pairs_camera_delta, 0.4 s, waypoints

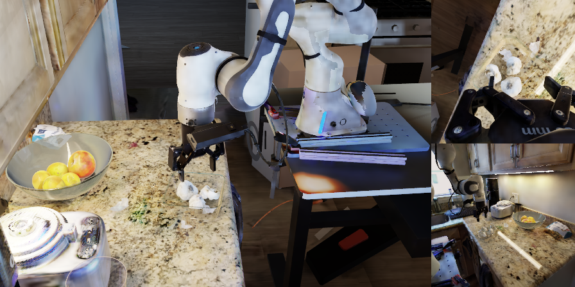R -47 83 1166, 1 85 53, -86 28 -43, 87. Camera 796, 0 -86 -51

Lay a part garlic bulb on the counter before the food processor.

position x=-6 y=-2 z=-3 rotation rx=-0.5 ry=+1.2 rz=+1.4
